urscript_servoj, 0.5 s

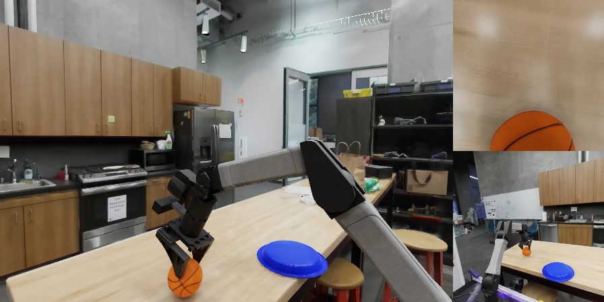R joints 8 130 114 -47 0 0, 510 73 67, 45 7 -89, 14 -99 0, 66. Camera 84 473 406, 61 -79 -7, -79 -62 2
servoj([0.1424, 2.2733, 1.9931, -0.8147, -0.0015, -0.0026])
rq_move(28)

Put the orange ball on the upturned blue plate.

servoj([0.1401, 2.2645, 2.1479, -0.9800, 0.0411, 0.0762])
rq_move(75)
